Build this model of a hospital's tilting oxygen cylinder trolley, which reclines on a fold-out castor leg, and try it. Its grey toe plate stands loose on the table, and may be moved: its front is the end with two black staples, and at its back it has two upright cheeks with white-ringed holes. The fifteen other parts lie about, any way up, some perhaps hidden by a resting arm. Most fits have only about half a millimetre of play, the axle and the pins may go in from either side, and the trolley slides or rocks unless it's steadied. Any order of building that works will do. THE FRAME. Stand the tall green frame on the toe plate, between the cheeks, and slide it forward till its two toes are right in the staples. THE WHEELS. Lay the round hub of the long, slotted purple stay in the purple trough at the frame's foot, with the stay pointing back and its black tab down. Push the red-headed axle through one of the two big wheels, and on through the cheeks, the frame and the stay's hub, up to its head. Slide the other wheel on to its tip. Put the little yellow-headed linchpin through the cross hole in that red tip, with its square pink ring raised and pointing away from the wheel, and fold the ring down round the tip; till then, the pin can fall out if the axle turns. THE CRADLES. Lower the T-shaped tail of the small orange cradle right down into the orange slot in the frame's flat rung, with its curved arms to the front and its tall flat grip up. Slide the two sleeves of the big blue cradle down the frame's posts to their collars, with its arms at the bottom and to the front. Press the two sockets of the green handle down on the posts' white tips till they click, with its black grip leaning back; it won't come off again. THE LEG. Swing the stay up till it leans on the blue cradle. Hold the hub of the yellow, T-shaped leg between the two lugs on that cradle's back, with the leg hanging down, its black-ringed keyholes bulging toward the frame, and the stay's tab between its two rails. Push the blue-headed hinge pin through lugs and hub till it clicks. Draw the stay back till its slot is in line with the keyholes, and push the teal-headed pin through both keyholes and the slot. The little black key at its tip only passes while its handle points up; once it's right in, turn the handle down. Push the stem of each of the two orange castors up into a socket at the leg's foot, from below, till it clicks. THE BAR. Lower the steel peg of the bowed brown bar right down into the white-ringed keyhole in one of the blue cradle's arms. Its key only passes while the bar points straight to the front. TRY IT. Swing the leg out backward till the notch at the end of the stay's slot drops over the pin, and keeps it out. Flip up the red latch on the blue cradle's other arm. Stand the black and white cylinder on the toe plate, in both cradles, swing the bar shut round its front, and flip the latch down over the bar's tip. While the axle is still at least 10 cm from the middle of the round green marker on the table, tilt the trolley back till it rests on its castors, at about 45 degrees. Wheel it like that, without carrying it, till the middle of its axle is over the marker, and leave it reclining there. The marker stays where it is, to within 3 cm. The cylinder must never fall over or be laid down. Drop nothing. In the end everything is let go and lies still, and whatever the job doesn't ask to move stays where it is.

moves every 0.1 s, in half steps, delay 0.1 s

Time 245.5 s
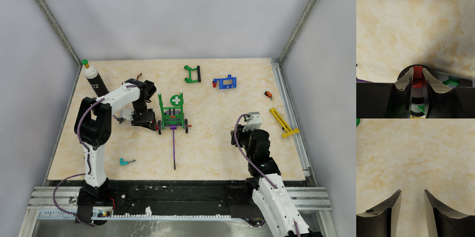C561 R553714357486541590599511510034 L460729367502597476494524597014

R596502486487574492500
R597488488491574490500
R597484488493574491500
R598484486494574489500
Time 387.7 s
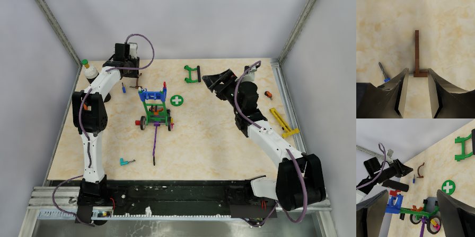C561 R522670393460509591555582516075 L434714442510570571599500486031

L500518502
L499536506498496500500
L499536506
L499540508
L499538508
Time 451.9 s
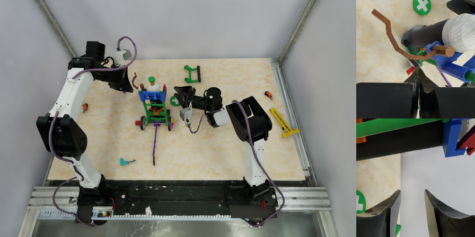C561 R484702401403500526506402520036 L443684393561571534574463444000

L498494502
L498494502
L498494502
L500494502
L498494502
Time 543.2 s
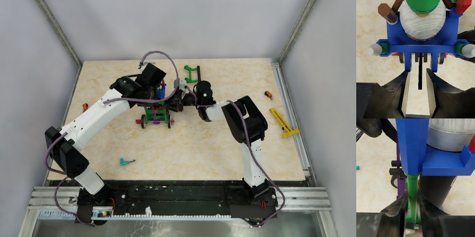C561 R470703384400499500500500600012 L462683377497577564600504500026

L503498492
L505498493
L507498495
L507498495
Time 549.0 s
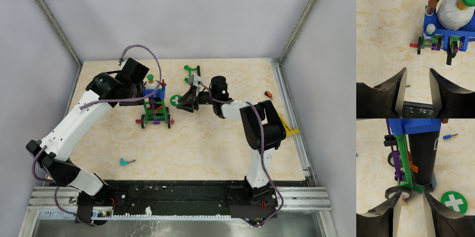C561 R490703386401512511512508599031 L448670371490576565599505509036

R566490481487508484500 L413474526514490502500
R568494479485508481500 L430500541512494502500
R568498479485510481500 L448528554510496502500
R566496481485510481500 L465550563508500499500
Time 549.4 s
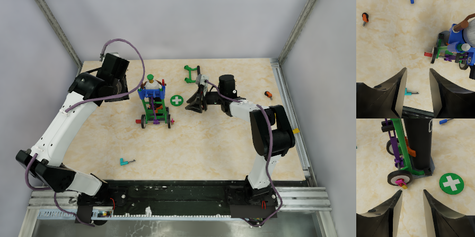C561 R501705385404523516519514597031 L433667376483571568598506519036

R568492481487510482500 L478560571508502499500
R570486483487510480500 L485560579511502498500
R569482485489510480500 L490560582511502496500
R575478486487512480500 L490568585511502496500
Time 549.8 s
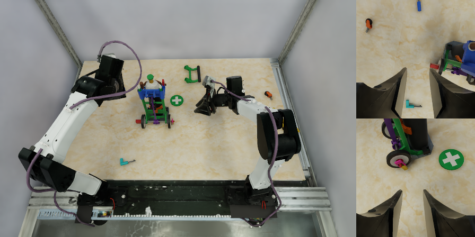C561 R510707383408533519526519595031 L429675383480569569597506522036

R580480483486514477500 L488572585509502495500
R580482481486514477500 L488568583509502497500
R585484480484514475500 L486566583511502498500
R585484476484514475500 L486568583511502496500
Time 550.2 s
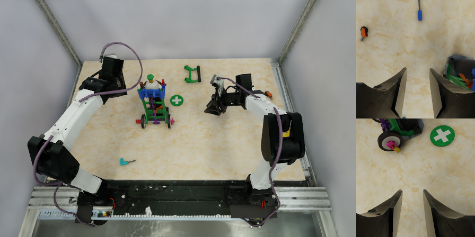C561 R523708382415546524538523590031 L425686395478567571597505525036

R585482476484514475500 L485568579511500496500
R587482474482514475500 L483568580511500496500
R587482474482514475500 L482570582511500498500
R585482474482514475500 L483568578511502498500
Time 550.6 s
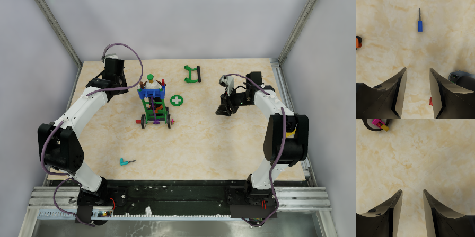C561 R536710381424560526549525584031 L423695405476565572596504528036

R587486474482514475500 L481570578511500498500
R588490472480514474500 L479570576511500498500
R585490474480514476500 L479568576511500498500
R587496474478516476500 L480566572509500497500
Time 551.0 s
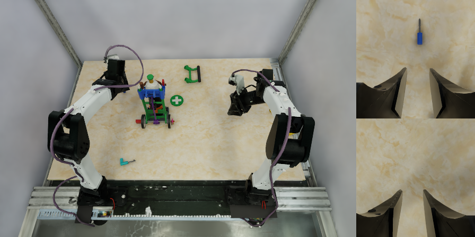C561 R548709380434570528558524578031 L420704414474563573595503531036

R590502472474518475500 L481562568511502498500
R584504473473516477500 L485548564511502496500
R586504472474516475500 L488534557513504496500
R588502472474516475500 L492528549513504496500
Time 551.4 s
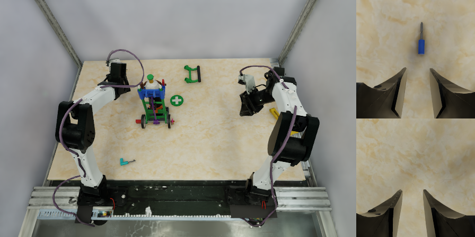C561 R562710378446580526568522570031 L417716421473563572594504533036

R582500473476516476500 L495522544512504498500
R585500474476518476500 L496512536511506498500
R588502472474518475500 L495506528509506497500
R584500473475518478500 L494496521507506497500
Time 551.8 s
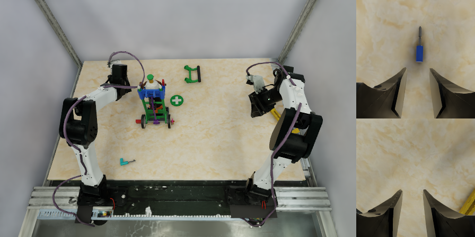C561 R575712377460589522576519562031 L417721424473562574594502533036

R588500472476518476500 L495494517507504497500
R588500470474520475500 L495496515506504499500
R582498473476518476500 L495496515506504499500
R585498474476520476500 L496496513
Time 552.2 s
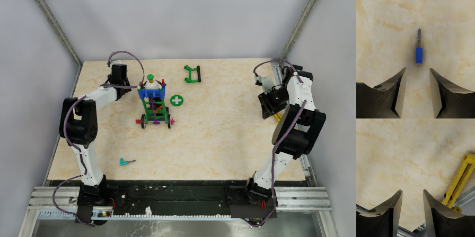C561 R590713375475596516584513552031 L417720426474560575595501532036

R588500470474520475500 L497500508
R584498471475522478500 L499504504
R578504470477520478500 L502504500
R564506470479520482500 L502504498
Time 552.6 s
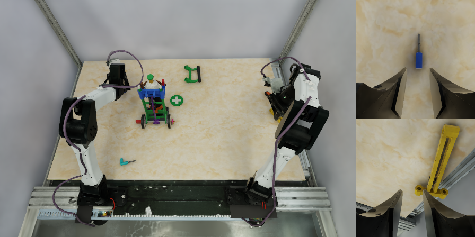C561 R602715374487599510589507546031 L416720427475559577595500531036

R551506472482516485500
R544504477484516487500
R529498483489512492500
R523498486491510494500
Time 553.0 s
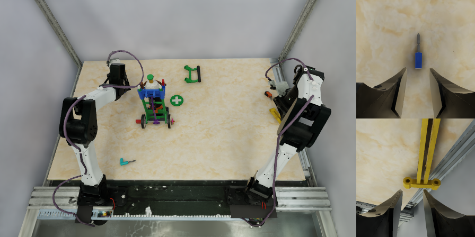C561 R611718371497600502592502540031 L416720427475559577595501531036

R516500487494510497500
R516502487494510497500
R516504487494510497500
R516508487494510497500
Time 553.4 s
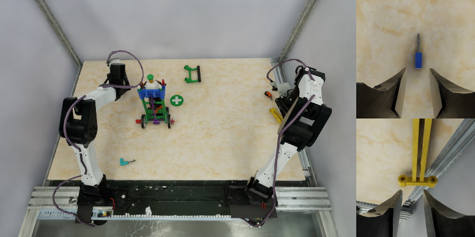C561 R613719370499600500592501539031 L416720427475559577595501531036

R514510488494510497500
R512510488494508497500
R506506487496508499500
R502504486496508501500
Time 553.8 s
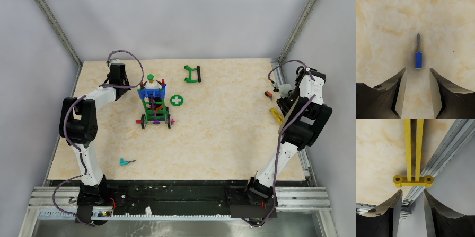C561 R615720370502600500593498538031 L416720427475559577595501531036

R498502486495508503500
R496502485495508503500
R496502485495506503500
R496502485495506503500
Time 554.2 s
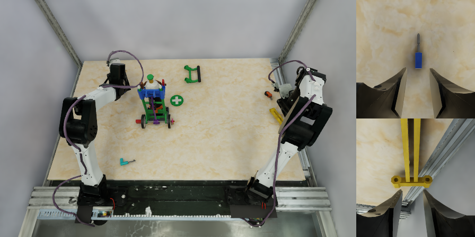C561 R615720370502600500593498537031 L416720427475559577595501531036

R496502485495506503500
R496500487495504503500
R493500491
R493500493
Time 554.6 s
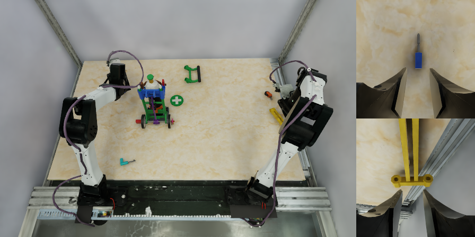C561 R616720370502600499594499535031 L416720427475559577595501531036

R495500495
hold
hold
hold
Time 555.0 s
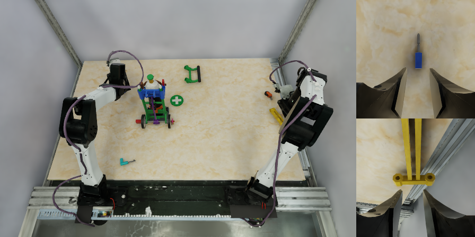C561 R615720369501600498594500534031 L416720427475559577595501531036

hold
hold
R492498521500498500514 L500510498508500503500
R485494542498498500514 L503518496517498507500
R482494558498498500510 L503522496523498508500
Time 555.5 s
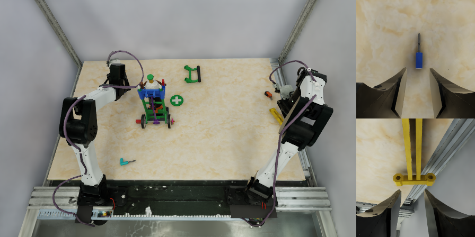C561 R615721369500600496594502534044 L415723426473559577595501532036

R479492567 L505510507529500509500
R478490559500496498500 L507490521531500507500
R481488543 L506484527532500505500
R486494534 L504486523524500504500
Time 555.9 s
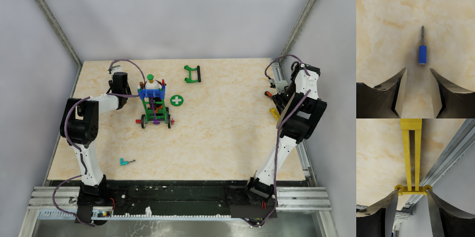C561 R613722378500600496593502536044 L415726424471552580594502533036

R489498527 L504494515516502503500
R490500523 L504496511510502502500
R492500523 L505498507506502501500
R494500525 L505500507
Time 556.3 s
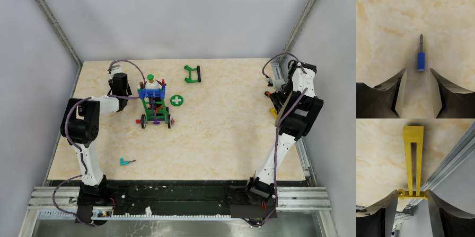C561 R611724380499600494593503536044 L415725426470546584594500533036

R493500527505498495500 L505502505
R495498528505498495500 L506504503
R498494526505498495500 L504504501
R500490524507498495500 L502504500
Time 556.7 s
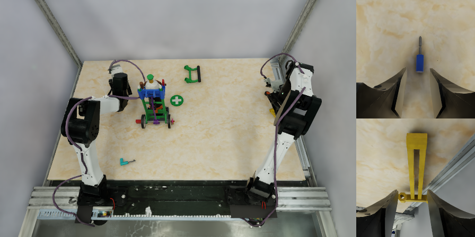C561 R610726381498600492593504536044 L416725427471545584594500533036

R503488521507498495500
R503486519507498495500
R503486519507498495500
R503488517505498495500
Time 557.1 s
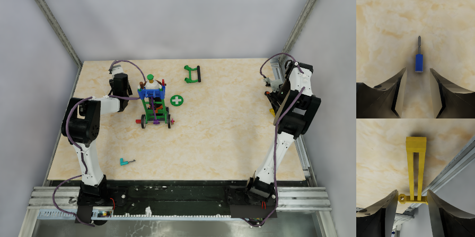C561 R610725382499600493593504536044 L416725427471545585595500533036

R500492512
R499496506
hold
hold
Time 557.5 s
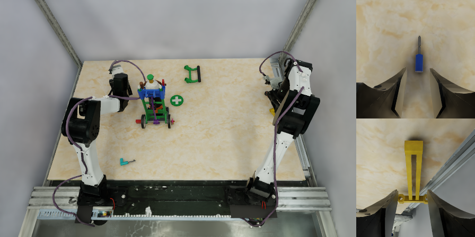C561 R609724384500600495593501537044 L416725427471545585595500533036

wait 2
R505518497 L497516506
R507530495496502499500 L494528509
R508538491 L492536513
R506544487494502501500 L496528513502502500500
R506544487 L495512517506502499500
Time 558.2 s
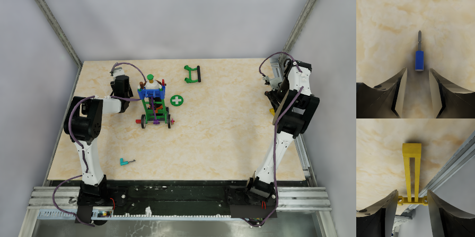C561 R610726384501600494593501537044 L416731427470547583595502533036

R506538489 L497498520508502499500
R508534491 L495496519508502499500
R506526491 L495494515506502499500
R508524491 L493498515
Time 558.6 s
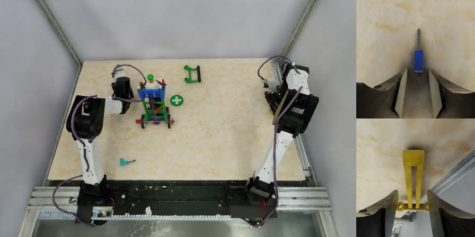C561 R610730383501600493593502537044 L416733428471545584595502532036

R506526489 L493504515
R506530487 L491508515
R504526487 L492508513
R506518491 L492508511
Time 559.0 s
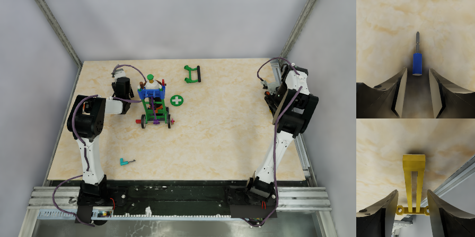C561 R609733383501600493593502537044 L416733429471543586595501532036

R507514493 L493508507
R506514491 L493508507
R506512491 L493508505
R506512489 L493508505
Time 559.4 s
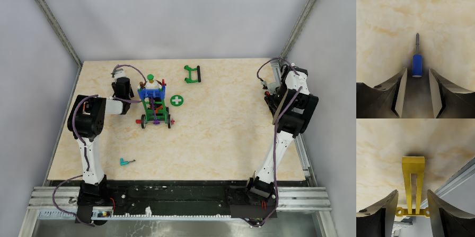C561 R610733383501600494593501537044 L416733430471542586595500532036

R504512488 L493508505
R504508490 L496508501
R503504496 L498508498
L499508494
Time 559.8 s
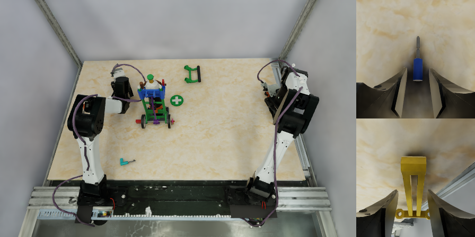C561 R610735382500600492593502536044 L415733431471542586595500532036

L499508494
L499508494
L499506494
L499506494
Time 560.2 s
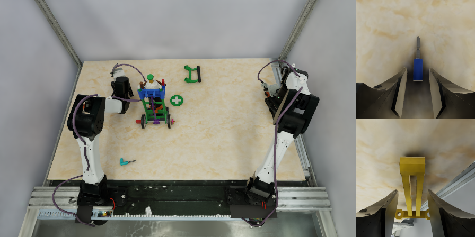C561 R610735382500600493593502536044 L415733431471542586595500532036

L499508494
L499508494
L499506494
R500498500500500500466 L499506494496500499470
R500500500500500500466 L499506494496500499470
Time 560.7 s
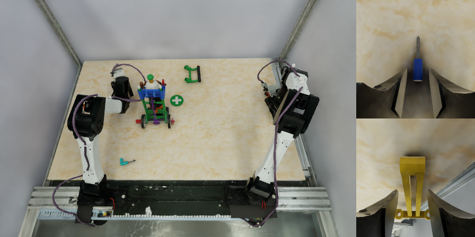C561 R610735382500600493593502536036 L415733431472543586595500531027

R500486500500500500475 L497496491496498501479
R500472500500500500488 L495480491494496501493
R500460500500500500488 L495466491494496501493
R502448502502500500488 L497452491496498501493
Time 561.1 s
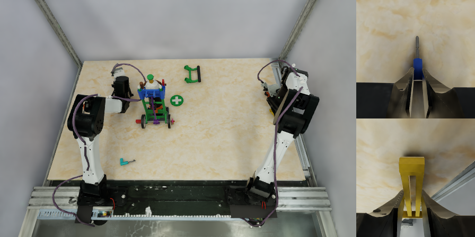C561 R610734382501600493593502536024 L416733431472544585595500531013

R500442500 L497442493
R498438498 L498430500
R497448495 L499430506508498499490
R497458495 L500434512512498498490
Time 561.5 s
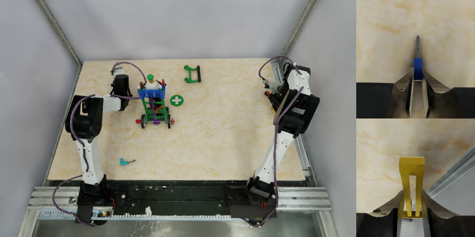C561 R611729383501600493593502536024 L415732428471550582595504531013

R497468493 L501434516516498499490
R499470496 L503436521519498497490
R500470498 L503436521519498497490
R500472500 L502436523519498497490
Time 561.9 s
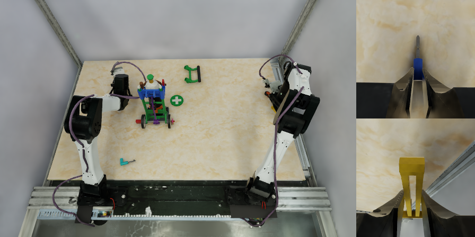C561 R610728382500600492593503536024 L415732427471552581595505531013

R500472502 L502436523521498497490
R502476502 L502438525521498497490
R502478502 L502448525519498497490
R502482502 L503462521516498499490
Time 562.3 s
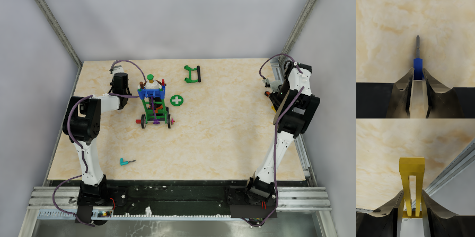C561 R610726382500600492593503536024 L415727428472549582595503531013

R502488502 L501478516512498498490
L501492508506498499490
L501498504
R500506500
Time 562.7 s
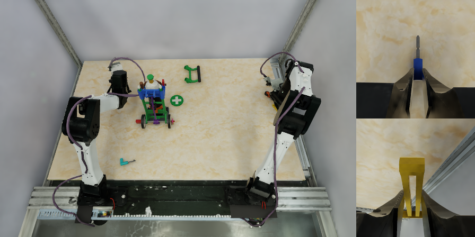C561 R610724382501600493593502536024 L415723430471545585595501532013

R500506500 L502504500
R500506500 L502506498
R500506500 L502506498
R500506500 L502506498
R500506500 L502506498
R500506500 L502506498
R500506500 L502506498
R500504500 L502506498
R478496500504502501490 L490494486494506501490
R454488498510502502490 L480480474489514502490
R428482494516504503490 L483470471488528508490
R408470495524506504490 L485462469490538512490
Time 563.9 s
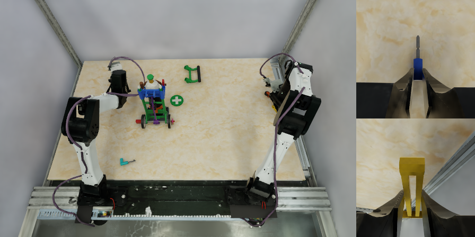C561 R608725379501600493593502536024 L413720430473545585596501529014

R414466508528506505490 L495478469490538512490
R413470512530508505490 L508500467487540514490
R413478510529510507490 L514516466487542516490
R404486502527512509490 L514516466487544518490
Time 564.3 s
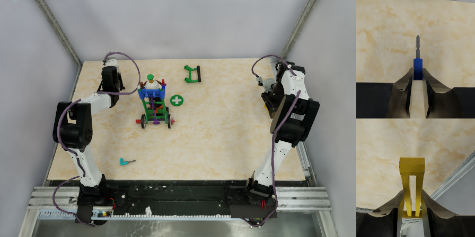C561 R597720378500600503593499536024 L412713429482543589598505517014

R396484501529512509490 L511504469493544519490
R395478507531512509490 L511490473497544518490
R397476507533512510490 L513486472499544518490
R397478507533512510490 L515486472503544519490
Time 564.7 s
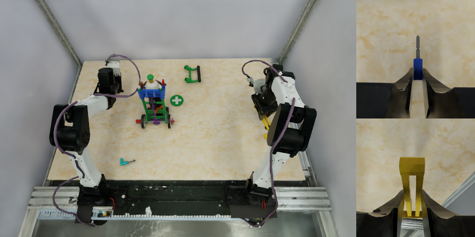C561 R581716375499599515594496533024 L414711426496544590599514498014

R396480505531512509490 L517488472505544519490
R398480505531514509490 L517490472505544519490
R397480507531514511490 L516486474507544519490
R402480506531514509490 L516482474509542520490
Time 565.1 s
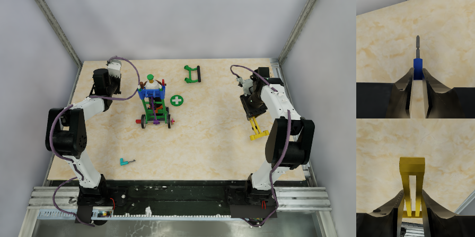C561 R568713373497597525595495531024 L415709424506542591597520484014

R404480506529516509490 L519480473511542518490
R434486509523514506490 L516488476510534514490
R433486511523516506490 L516490476510534514490
R432486509525516506490 L516490476512534516490
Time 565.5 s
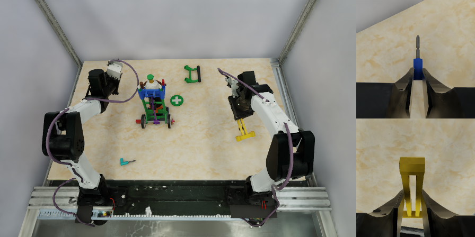C561 R555710371494593536596495529024 L416704422516538591592528472014

R414484504527514507490 L517486472511538518490
R432486507523512508490 L514490476510530514490
R433482511525514508490 L514486474512532514490
R433482513525518508490 L517488470512534514490
